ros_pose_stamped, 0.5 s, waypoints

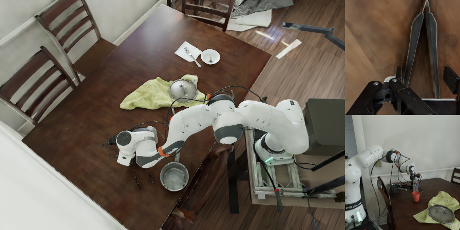R 756 81 23, 3 -6 -100, -86 -50 1, 63. Camera 502 484 1363, 3 -46 -89, -100 -7 0
pose: {position: {x: 0.7557, y: 0.0811, z: 0.0234}, orientation: {x: 0.867, y: -0.498, z: 0.029, w: 0.021}}
gripper: {position: 0.0631}

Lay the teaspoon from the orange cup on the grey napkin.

pose: {position: {x: 0.6752, y: 0.0857, z: 0.1234}, orientation: {x: 0.867, y: -0.496, z: 0.030, w: 0.017}}
gripper: {position: 0.0531}
